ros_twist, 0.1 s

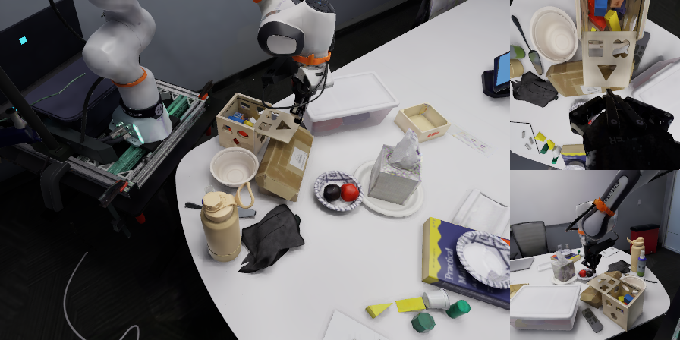R 483 134 173, -3 -2 -100, 4 100 -3, 0. Camera 662 -571 834, -26 56 -79, 91 42 0

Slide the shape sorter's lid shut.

twist: {linear: {x: 0.030, y: 0.003, z: -0.003}, angular: {x: 0.00, y: 0.00, z: 0.00}}
gripper: {position: 0.000}
